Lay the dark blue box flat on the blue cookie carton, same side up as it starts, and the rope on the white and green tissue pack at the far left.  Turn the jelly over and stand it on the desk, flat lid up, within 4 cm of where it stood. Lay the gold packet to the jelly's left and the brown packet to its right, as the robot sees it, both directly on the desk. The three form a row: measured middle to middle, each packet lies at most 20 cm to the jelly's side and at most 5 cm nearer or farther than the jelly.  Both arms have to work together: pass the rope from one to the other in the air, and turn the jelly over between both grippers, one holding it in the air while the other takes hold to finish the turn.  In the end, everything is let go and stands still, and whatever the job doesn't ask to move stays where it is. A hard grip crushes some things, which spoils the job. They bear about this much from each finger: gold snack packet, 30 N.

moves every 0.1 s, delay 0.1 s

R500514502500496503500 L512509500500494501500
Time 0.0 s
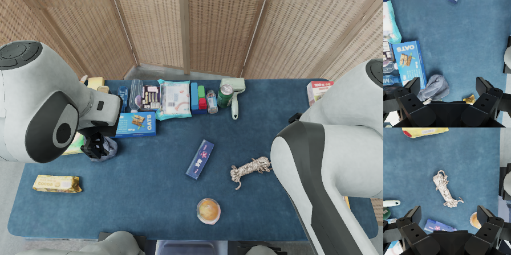C567 R562637288502600500491500400085e552554170 L437640301501600498494498400085e428553184

R500528504499492506500 L525518499500488501500
R501553507498486511500 L546533499499477502500
R500575510496482516500 L564547497498470502500
R499591512495479519500 L574558497497466502500
R499598514493478519500 L578563497496464502500
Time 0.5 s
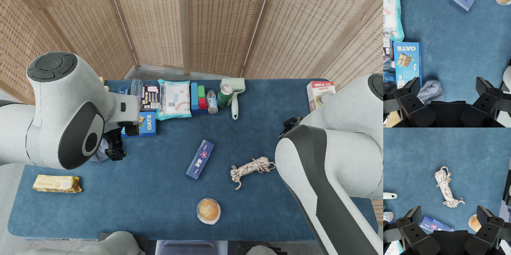C567 R562651290490599501508502400085e556552179 L452648300498600500520501402085e432552188

R500597515493478518500 L578565498496463501500
R501594516493478517500 L578564499496462501500
R502578515494482513500 L578563499496461500500
R503562514495485510500 L580562499495461500500
R503539513496490505500 L580559501495462499500
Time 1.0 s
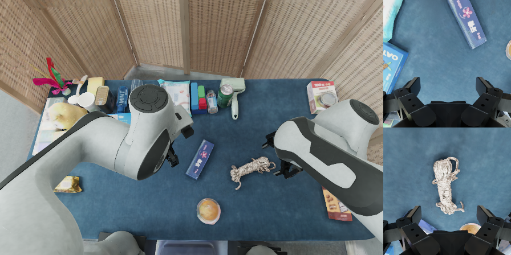C567 R562679293471595492531501405085e562546204 L476667299494600500559503419085e438548203

R501521511498494503500 L578557503494463499500
R500508509 L563549505494470499500
R499502506 L551542507495476499500
R499501504 L532529507495485499500
R499502502 L517518507496491499500
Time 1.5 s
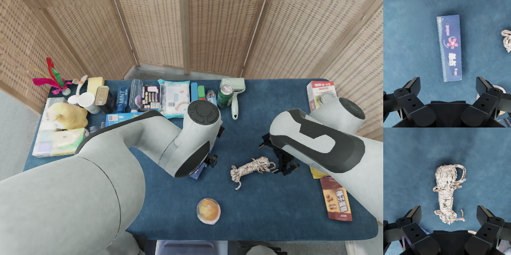C567 R563686295469594488537500407085e561547218 L501684297495600494587501450085e444547228

R499503501 L507509506498496499500
R499503500 L502504505
R499503500 L500503503
R500503500 L500503502
R500503500 L501503501
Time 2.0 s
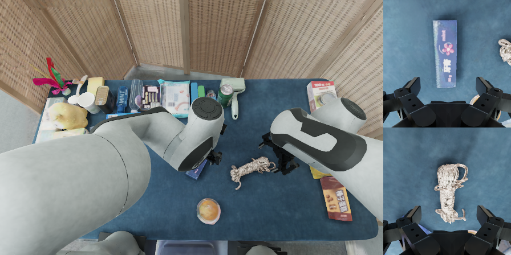C567 R562686296468594488537501407085e561547219 L503686299496600493588500453085e444549235

L501503501
L501503500
L501503500
L501503500
L501502500
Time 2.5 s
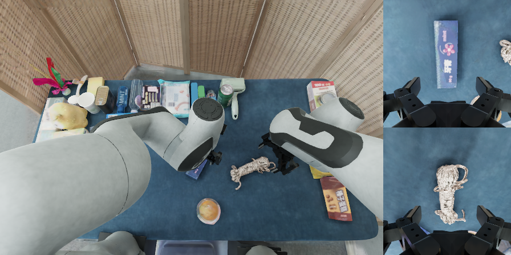C567 R563687296468594487537500407085e561547220 L503686299496600493588500453085e444549235

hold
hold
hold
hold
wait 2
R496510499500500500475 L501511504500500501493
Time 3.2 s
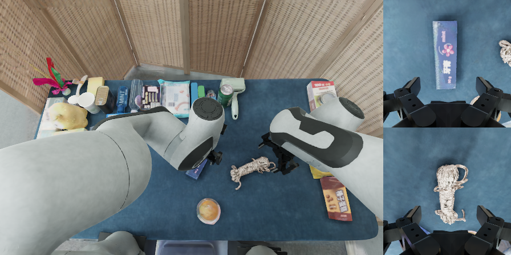C567 R563687296468594487537500407085e561547221 L503687299497600492588500453085e444549238

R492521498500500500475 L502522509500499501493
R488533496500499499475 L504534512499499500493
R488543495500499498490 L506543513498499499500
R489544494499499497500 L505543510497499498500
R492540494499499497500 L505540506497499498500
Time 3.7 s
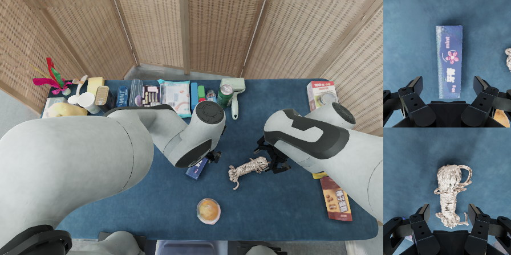C567 R558695295466593488537501407060e559548227 L503696303495600495589502454078e444552247

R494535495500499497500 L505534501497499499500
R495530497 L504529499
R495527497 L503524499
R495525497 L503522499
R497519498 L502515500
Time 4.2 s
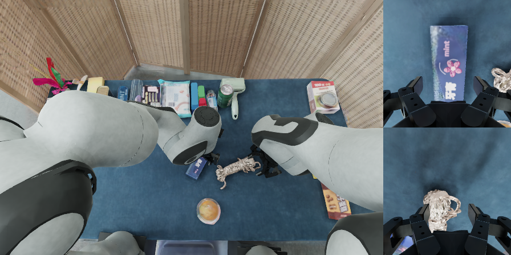C567 R555704294466593488537501407060e556551236 L503707302496600491589500454078e445558259

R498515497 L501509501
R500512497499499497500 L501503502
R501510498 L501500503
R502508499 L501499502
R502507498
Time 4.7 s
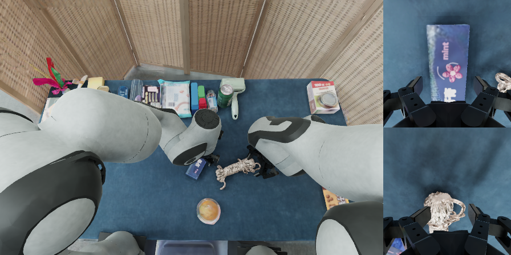C567 R554707294467594487538501408060e555552239 L504710303496600491589500454078e446560262

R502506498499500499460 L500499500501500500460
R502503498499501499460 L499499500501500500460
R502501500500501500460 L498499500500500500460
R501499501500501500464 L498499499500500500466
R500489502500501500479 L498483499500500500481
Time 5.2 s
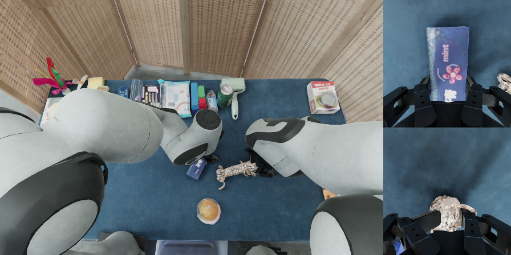C567 R555709293469594486538499408025e554553240 L504710303496600492589500454044e447560261

R500479502501501500489 L498469498500500500486
R500469502500501500490 L496442499500508500486
R500461500 L493418500500517500486
R499447499500502502500 L470417511501526501490
R498437498501504502500 L447425520502530501490
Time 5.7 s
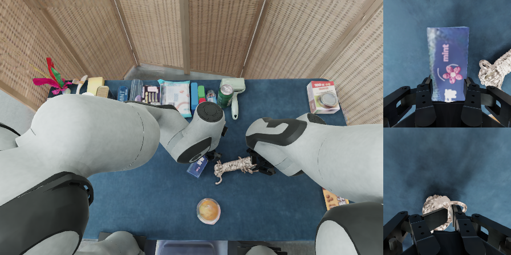C567 R555704294470594486538498407009e556551235 L505695304497600491583498444041e444555252

R493432497502505503500 L425451527502530502490
R488432495502506502500 L413476529500528501490
R480437493502507502500 L409494529498527500490
R475443491501508501500 L412503529496527499490
R466456491500508501500 L416504531497527499490
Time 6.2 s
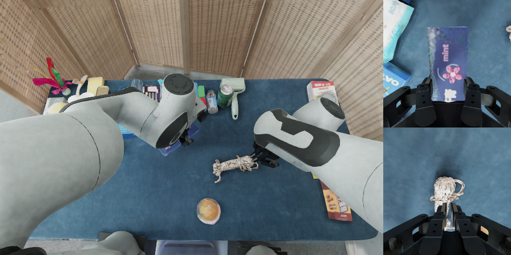C567 R551685298467594490530500405008e558547220 L476683319492600496557502418041e440548237

R459466492500508500500 L420502533499527499490
R453477494500507499500 L422502535499528499490
R448483495500507500500 L423503536499528499490
R446487498500507500500 L425507538499529499490
R447488500501508500500 L426510541499529499490
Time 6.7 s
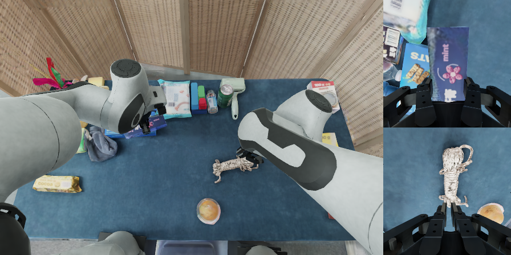C567 R534678300467594492522499402008e557546212 L444682331490600499528501404041e433549241

R448489502501508500500 L443524535498523499490
R449489505501508501500 L460537528498517498490
R449489507501508501500 L482545518498510498490
R450490509501508500500 L496548512498507498490
R450492511500508500500 L503539507498505498490
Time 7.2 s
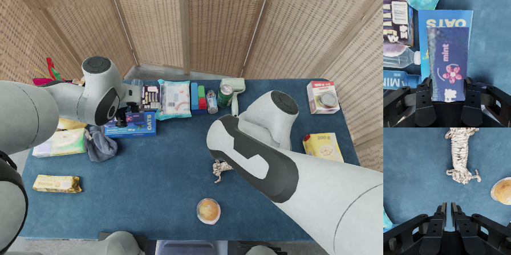C567 R515676301466594496513500401008e554546213 L427693340490600500509501400041e426553251

R450494512500508500500 L504529506499503499490
R450495512499508500500 L503515507
R451496513499508500500 L501505507
R457496512500507500500 L501499506
R463495511500507500500 L500497505
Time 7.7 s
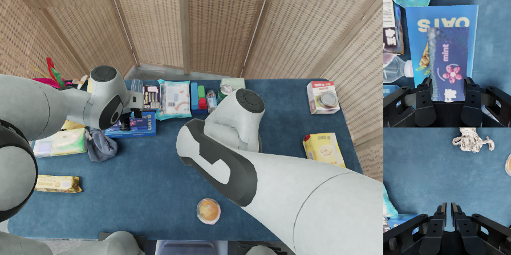C567 R498675304466594498505500400008e550546216 L428701340491600499506499400041e424557259

R470495510500506501500 L500498504
R475494509500505501500 L500498503
R484494507500504501500 L500498503500500500528
R491494505 L500499502500500500528
R496494503 L500499501500500500528
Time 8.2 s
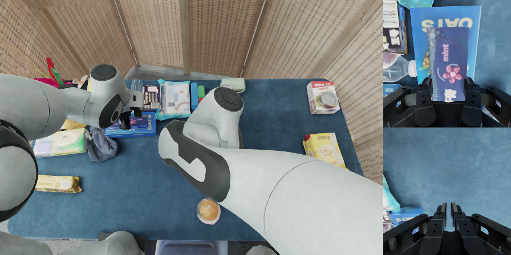C567 R488675306466594499500499400008e547547221 L428700341491600500506500400046e424557259

R498493503 L500500499500500500519
R498493502 L500501498499500500507
R498493502 L500501498
R499494500 L500501498
R500496499 L500501498
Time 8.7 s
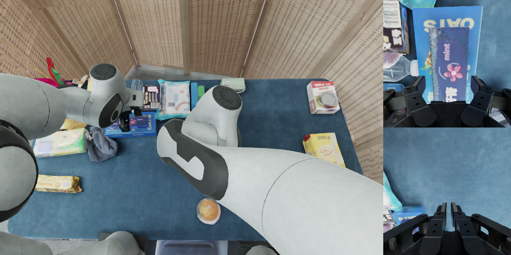C567 R487674308465594500498499400008e546547221 L428700342491600500506500400070e424557259

R501497498
R502497498
R503497498
R503497498
R503498498
R503498498
R503499498
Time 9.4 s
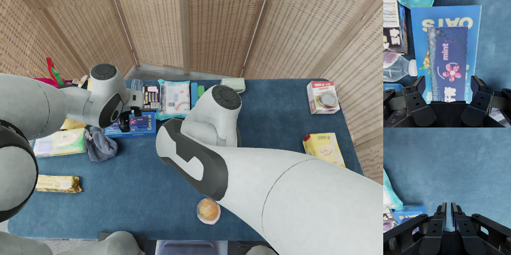C567 R487674308465594500498500400009e547547221 L428700341491600499506500400070e424557259

R502500497
R502501497
R502501497
R501501498
hold
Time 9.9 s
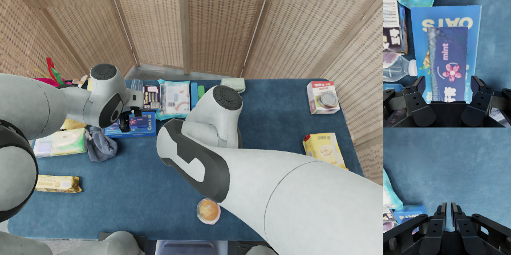C567 R487674307465594500498500400009e547547220 L428700341491600499506500400070e424557259

hold
hold
hold
R514502498500497499540
R528504497500495499540
R552508493500491500540
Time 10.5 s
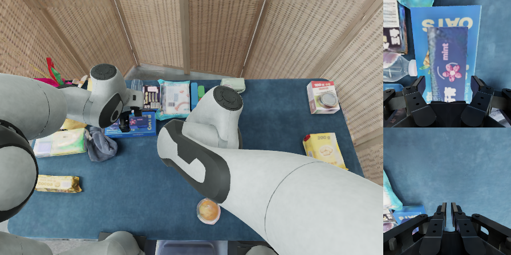C567 R488674307466594500498500400015e547547220 L428700341491600499506500400070e424557259

R571511490500488500540
R584512488500487500540
R589512487500487500539
R588511486500486501526
R586511486501485501513
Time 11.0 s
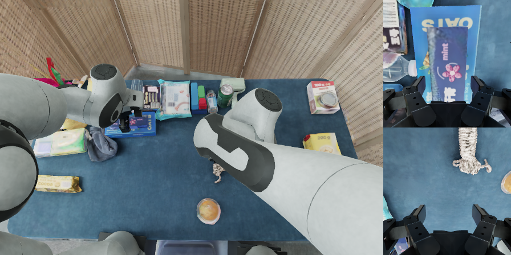C567 R514679304467594495512499401078e553546217 L428700341491600499506500400070e424557259

R585511486501485501500
R584512487501485500500
R581512488500486500500
R579511489500486500500
R564510492500488500500
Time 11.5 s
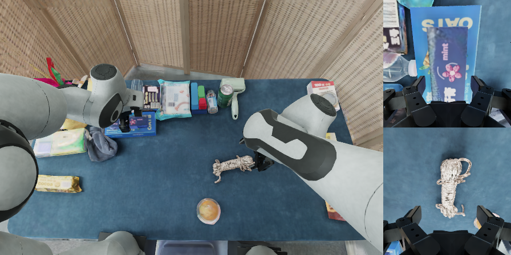C567 R549683298468594490530500405085e559546216 L428700341491600499506500400070e424557259

R552510495500490500500
R531509500499493500500
R517508503498495500500
R509508505498497499500
R507507506498497499500
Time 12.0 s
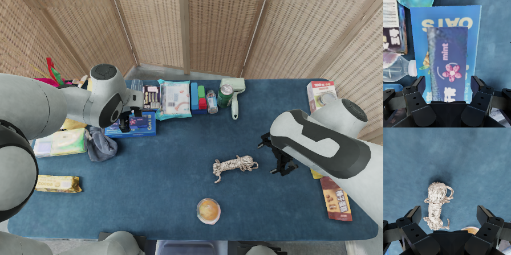C567 R561684295467594489536502407085e561546215 L428700341491600499506500400070e424557259

R507507507498497499500
R507507507498497499500
R506507506498498499500
R505507505
R504506502
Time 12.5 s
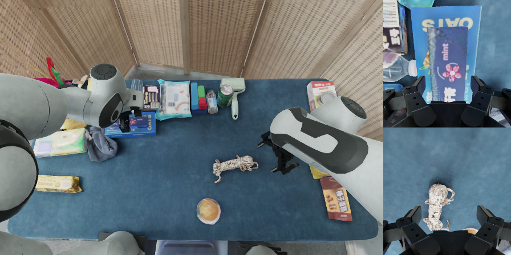C567 R562685296468594488537501407085e561547217 L428700341491600499507500400070e424557259

R501503500
hold
R498497499
R498496499
R499496499
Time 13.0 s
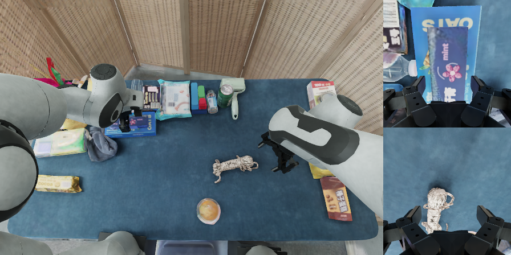C567 R563687297469594486538499408085e560547221 L428700341491600499506500400070e424557259

R499496499
R499496499
R498496499
R498496499
R498496499
R498497499
R498498498
R499500498
R499501497
R499502497
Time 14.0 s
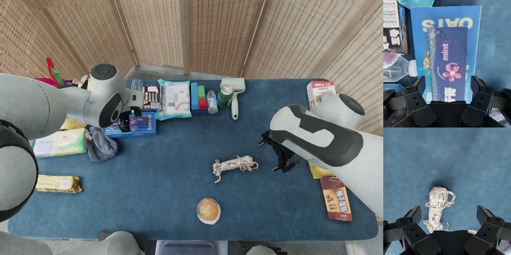C567 R563686297468594487538500408085e560547220 L428700341491600499506500400070e424557259

R500502498
hold
hold
hold
hold
R488502503501505500475
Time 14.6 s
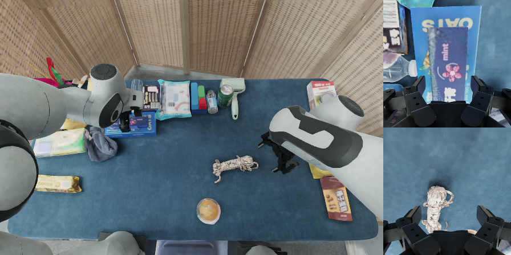C567 R562686296468594486538499408085e560547220 L428700341491600499506500400070e424557259

R475504504500510500475
R460507505500514500475
R450509504500516500490
R450521502500513499500
R455532500500510499500
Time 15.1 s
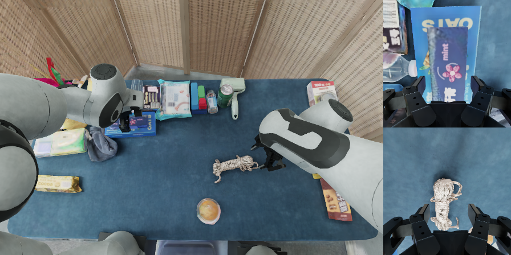C567 R551688298466594492523500403060e558547221 L428700341491600499506500400070e424557259

R468539498500506499500
R479544498499503499500
R487546500
R491546502498499498500
R492544503498498498500
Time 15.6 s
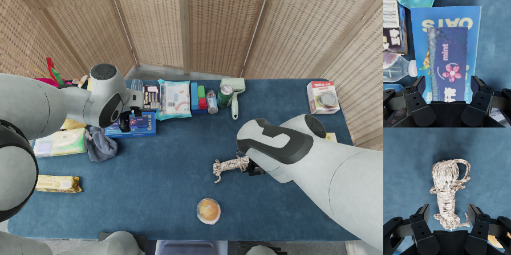C567 R542698295465593496516502401060e555548226 L428700341491600499506500400070e424557259

R490542505498498498500
R491532507498497499500
R493524509499497499500
R495518510
R496514510
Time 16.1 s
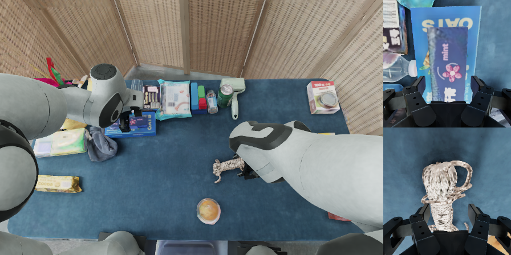C567 R540705294465594494517500401060e552551235 L428700341491600499506500400070e424557259

R497512508
R497512507
R497512506499499499460
R498511503498499499460
R499509501498499499460
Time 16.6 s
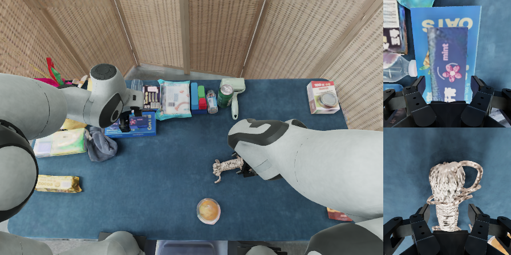C567 R539707297466594494518501402045e551552237 L428700341491600499506500400070e424557259

R501506499499500499464
R501502499500500500479
R501501498500500500480
R501486498500500500480
R502471498
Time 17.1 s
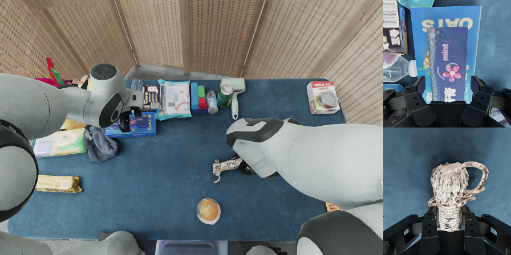C567 R539708297466594494519500402029e551552238 L428700341491600499506500400070e424557259

R501444497499502499490
R501419497499504500490
R484404498501507502490
R470399497502509503490
R448421496502510502490
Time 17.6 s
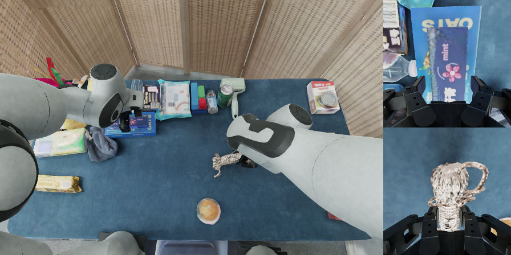C567 R537693301468594493517498401029e553549228 L428700341491600499506500400070e424557259

R432447494501509501490
R422471495500508499490
R417486498498508499490
R419491506499509499490
R423492513499510499490
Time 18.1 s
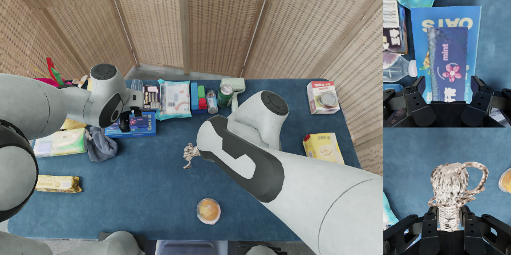C567 R509676303465594498508501400029e553546214 L428700341491600499506500400070e424557259

R439494515499509499490
R453495514499508500490
R476497511499506500490
R494496508499505500490
R504495505500504500490
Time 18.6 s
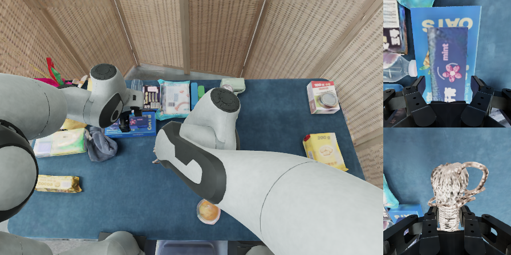C567 R485675306466594499502500400029e546547221 L428700341491600499506500400070e424557259

R507493503500504500490
R508492502500504500490
R508491501500503500490
R508491501
R507492500
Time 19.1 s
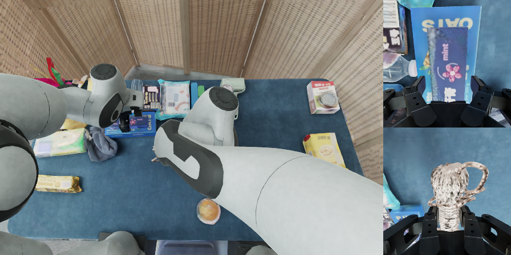C567 R486676307465594499500499400029e546548222 L428700341491600499506500400070e424557259

R506492498
R504493496
R503495494
R503498494
R503501494
